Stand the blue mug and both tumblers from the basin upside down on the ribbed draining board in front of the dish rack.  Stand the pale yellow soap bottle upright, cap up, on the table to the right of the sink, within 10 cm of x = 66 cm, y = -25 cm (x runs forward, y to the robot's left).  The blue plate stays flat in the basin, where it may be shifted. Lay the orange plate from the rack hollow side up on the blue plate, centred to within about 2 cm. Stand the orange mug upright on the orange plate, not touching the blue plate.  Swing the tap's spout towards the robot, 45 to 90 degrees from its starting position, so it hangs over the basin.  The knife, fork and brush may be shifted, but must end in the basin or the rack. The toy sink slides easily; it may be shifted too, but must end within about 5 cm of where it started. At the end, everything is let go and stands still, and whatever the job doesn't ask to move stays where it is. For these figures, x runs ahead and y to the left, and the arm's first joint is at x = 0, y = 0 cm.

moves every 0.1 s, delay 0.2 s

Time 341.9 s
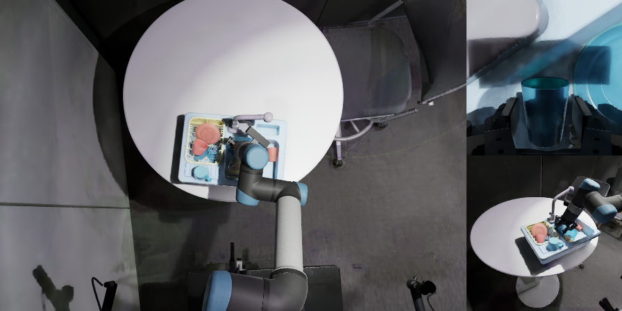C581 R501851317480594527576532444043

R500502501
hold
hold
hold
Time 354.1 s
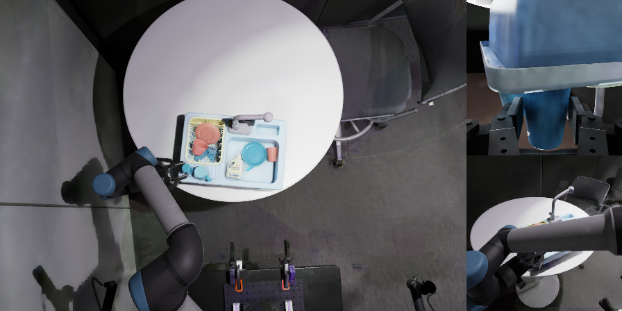C581 R454836293597501526474500597036

R500499500500500500510
R496496499
R493492498
R491490498
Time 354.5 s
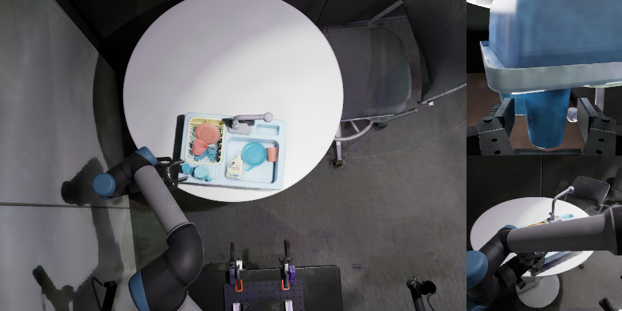C581 R453836293597501526474500597051

R491490498
R491489498
R492488498
R494487498
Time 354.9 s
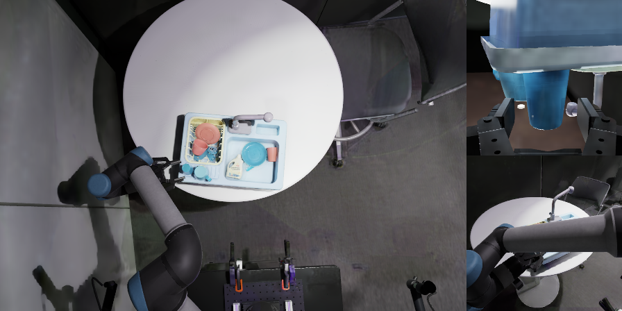C581 R451833293597501526474500597051

R496487499
R498485499
R499483500
R500486500
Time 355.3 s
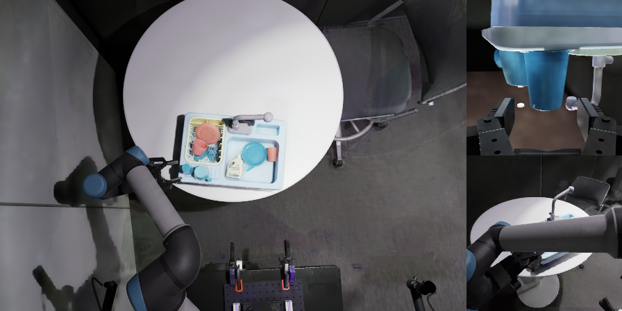C581 R449830292597501526474501597051

R499491500
R500495500
R500495500
R500495500
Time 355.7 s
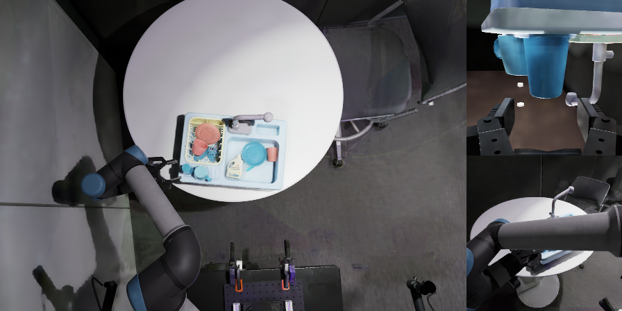C581 R449827292597500526474501597051

R500495500
R500496500
R500498500
hold
hold
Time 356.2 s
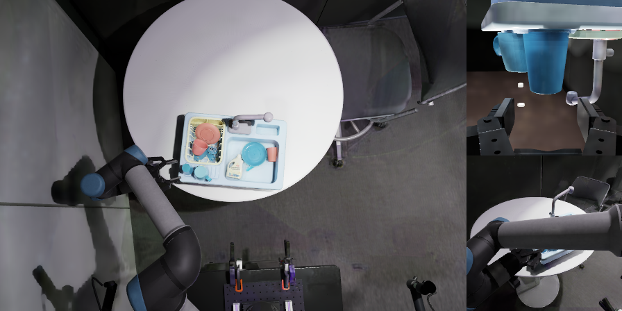C581 R448826292597501526474500597051

R503498499501502501500
R512496498504506503500
R525493497509512507500
R537492495513518510500
R545492492517523513500
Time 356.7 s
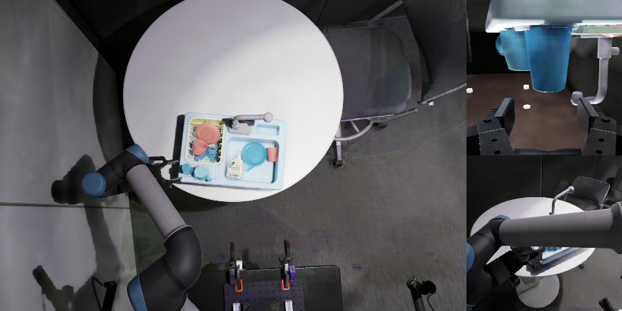C581 R451825292598502521479497598051

R550493490520528516500
R551495489523531518500
R549498490525533520500
R544502492526534521500
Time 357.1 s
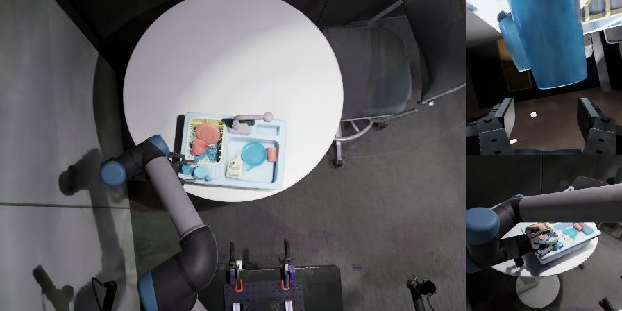C581 R467822289598518494511474596051

R539503496526534523500
R533503501526533523500
R528501507526530523500
R523500512525528521500
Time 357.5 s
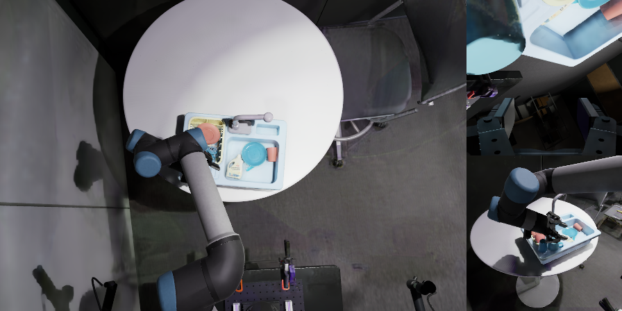C581 R482823287579551466558456569051

R520497515523524520500
R517495516520521517500
R514493515517516514500
R510494513513512510500
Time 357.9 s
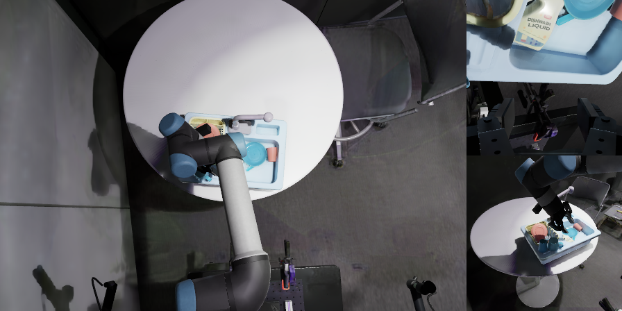C581 R491822292548580464587461530051

R506496508508507506500
R503499503503503503500
hold
R501502499
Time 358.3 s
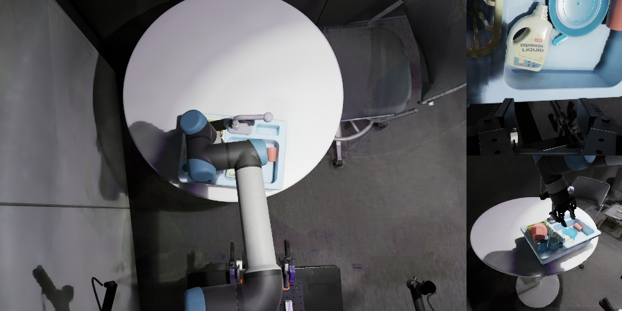C581 R494819296533590472594469511051

R501502499
R501502499
hold
hold
